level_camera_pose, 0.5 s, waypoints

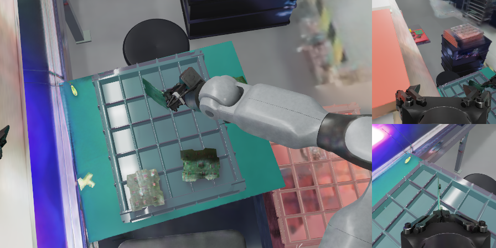R -64 1077 493, -48 79 37, 61 0 79, 4. L -366 684 255, 14 59 79, 98 0 -18, 89. Camera 1216, 0 94 35, 100 0 0
R484769373452579537561500579004 L408671314514559579598500482089

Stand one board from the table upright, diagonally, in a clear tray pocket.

R484772373452580537561500579000
